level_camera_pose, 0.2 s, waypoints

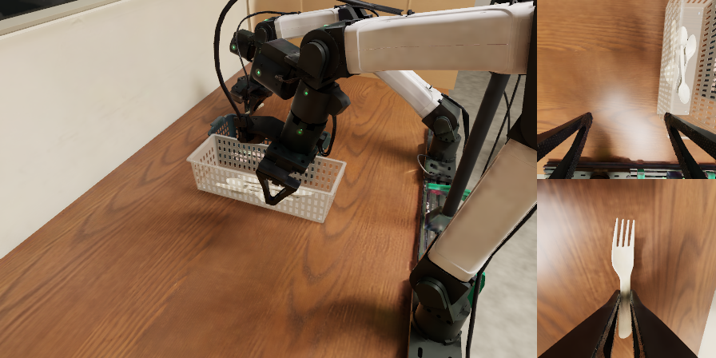R -58 500 1025, -27 96 -2, -83 -22 52, 14. L 21 377 495, -27 96 11, 36 0 93, 90. Camera 540, 0 60 80, 100 0 0
R486625506473596498417478552014 L505594374473596511536500593090

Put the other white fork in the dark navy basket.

R484614507465594502420469551000 L505594374473596511536500593091
